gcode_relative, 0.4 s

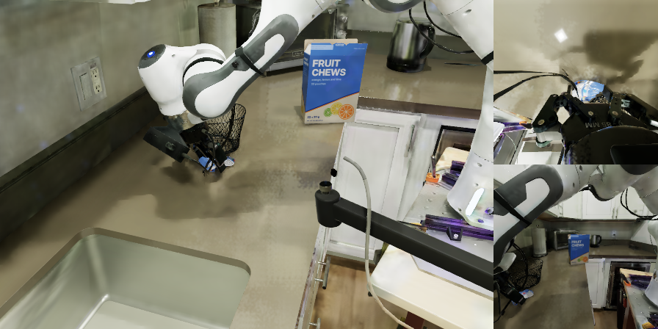R 601 259 9, -7 -40 -91, 98 -17 0, 76. Camera 5 924 540, 50 -69 -52, -81 -59 0

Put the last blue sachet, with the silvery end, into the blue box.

G91 G1 X-1.0 Y-0.5 Z0.2 A0.1 B-0.1 C-0.2 S17.9
